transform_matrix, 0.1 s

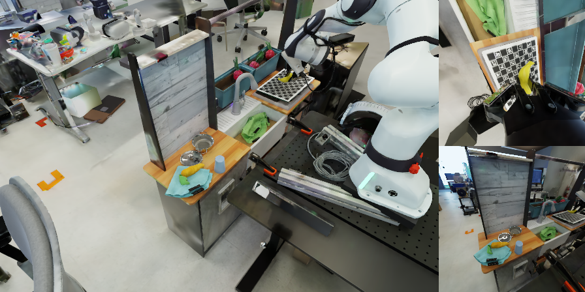R 584 -494 118, 38 -8 -92, 90 -21 39, 24. Camera -13 716 898, 48 -53 -70, -74 -67 0
matrix: 0.228 0.895 0.382 0.584 0.974 -0.212 -0.085 -0.494 0.005 0.392 -0.920 0.118; gripper: 0.024

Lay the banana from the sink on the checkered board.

matrix: 0.237 0.888 0.393 0.597 0.972 -0.218 -0.092 -0.532 0.004 0.404 -0.915 0.098; gripper: 0.000
